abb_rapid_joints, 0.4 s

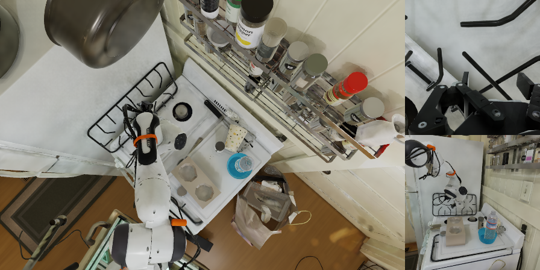R joints -5 30 36 -114 70 150 19, 565 411 129, 9 79 -60, 81 29 50, 72. Camera 453 -11 1422, 13 8 -99, 52 -85 0
MoveAbsJ [-4.9,30.4,35.5,-113.9,69.8,150.4,19.5], vmax, fine, tool0;
g_MoveTo 72.3;

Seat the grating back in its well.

MoveAbsJ [-3.5,31.4,35.2,-113.1,69.4,153.3,19.9], vmax, fine, tool0;
g_MoveTo 31.8;
